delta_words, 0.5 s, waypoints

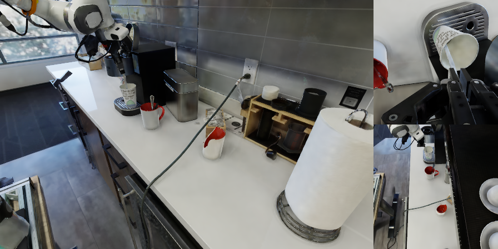R -311 272 907, 7 95 32, -46 -25 85, 10. Camera 530, 0 54 84, 100 0 0

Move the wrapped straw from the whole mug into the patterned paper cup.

R right 7 down 38 away 14 tipaway 2 ccw 1 close 10
